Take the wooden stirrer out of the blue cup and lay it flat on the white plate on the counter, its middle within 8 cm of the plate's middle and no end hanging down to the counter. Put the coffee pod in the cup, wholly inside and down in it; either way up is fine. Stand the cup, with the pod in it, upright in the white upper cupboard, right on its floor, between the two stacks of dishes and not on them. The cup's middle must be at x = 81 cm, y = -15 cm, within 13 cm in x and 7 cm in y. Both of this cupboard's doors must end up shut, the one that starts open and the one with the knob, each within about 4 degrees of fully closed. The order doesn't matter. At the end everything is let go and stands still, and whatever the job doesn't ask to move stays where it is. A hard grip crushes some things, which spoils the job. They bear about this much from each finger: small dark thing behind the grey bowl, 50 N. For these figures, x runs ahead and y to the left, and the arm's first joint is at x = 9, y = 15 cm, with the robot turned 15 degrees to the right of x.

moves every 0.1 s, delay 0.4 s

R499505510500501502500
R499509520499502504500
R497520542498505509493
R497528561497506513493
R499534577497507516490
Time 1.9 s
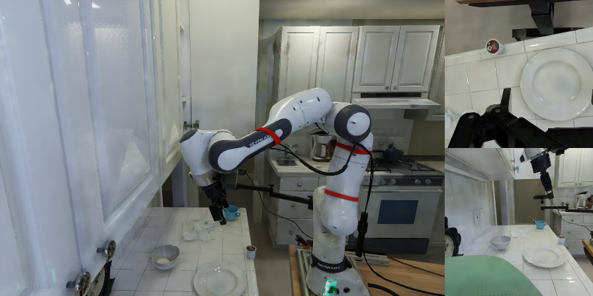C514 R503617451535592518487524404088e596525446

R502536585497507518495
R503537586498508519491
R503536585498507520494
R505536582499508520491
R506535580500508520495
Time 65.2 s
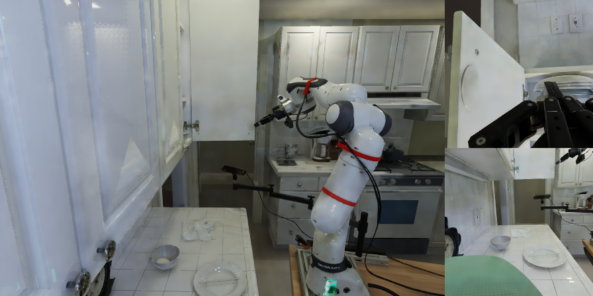C514 R545549582414550511486499401002e616527456

R499501502
hold
hold
hold
R501499498
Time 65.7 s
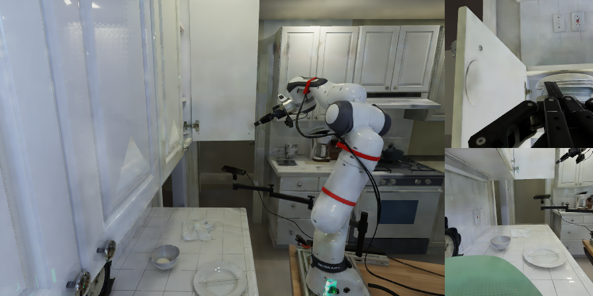C514 R545548583414550512486500401002e616527456

R501499498
R500499498
R500500498
R500500498
R507499505500499503498
R515499512500498506498
R530500529501498511498
R540501543502497514498
R538503557503498512498
R530506567503499508498
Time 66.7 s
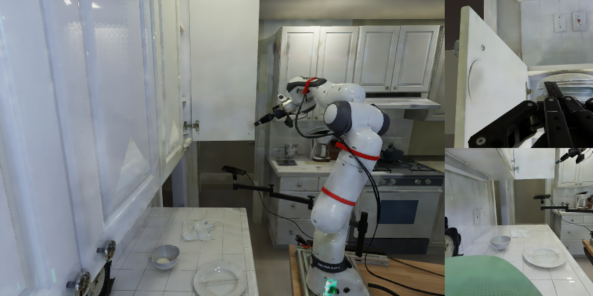C514 R546548584413548512486500401002e614527458

R512511576
R498519582500499494498
R488525581498498491498
R484524577497498492498
R474518561495498493498
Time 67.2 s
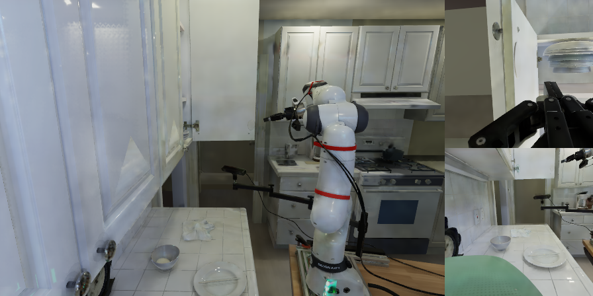C514 R561543598404525512488499401002e602529473

R467511546495499495498
R458505527495499496498
R452500514496500497498
R465497493497502498498
R480497474497503499498
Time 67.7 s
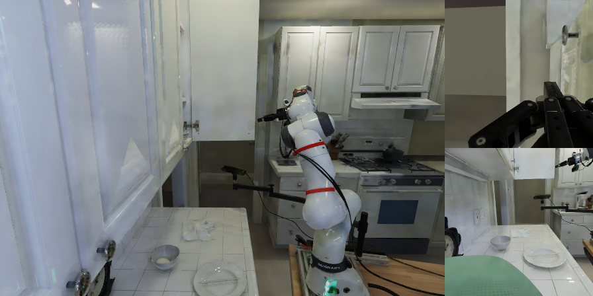C514 R554548623405528511489503401002e589544500

R498499453496504499498
R512498436496504500498
R515499423496503501498
R510501415496501503498
R501505411496500503498
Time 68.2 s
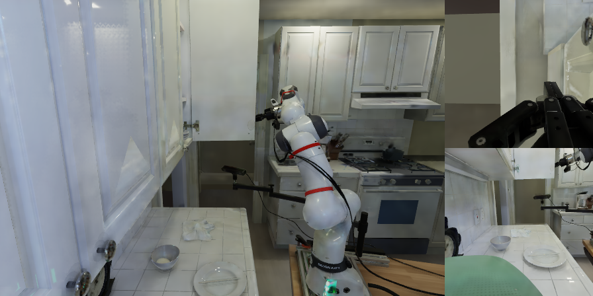C514 R538549624406532508493503400002e585546502

R493509409496499503498
R485509407496497503498
R478506403496496504498
R473502402497496503498
R471502405498496502498
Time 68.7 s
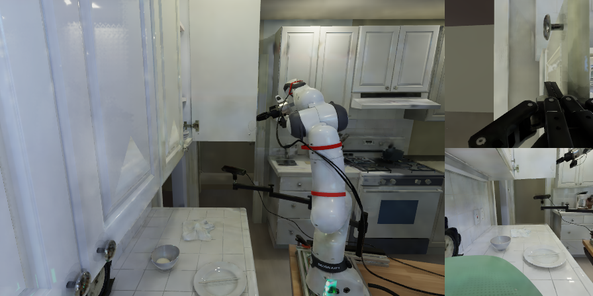C514 R543546604408538513487503401002e593531477

R468503409499497500498
R467505414499498498498
R463508421499500496498
R461509426499500495498
R458509431499501495498
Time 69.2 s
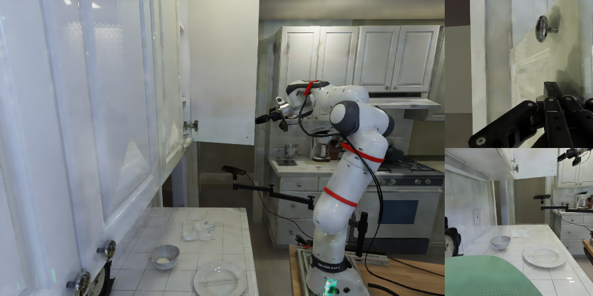C514 R536547577407537509491500400002e620528454

R456510436499501494498
R453510442500502494498
R451510446500502494498
R448511452500502494498
R445510456500502494498
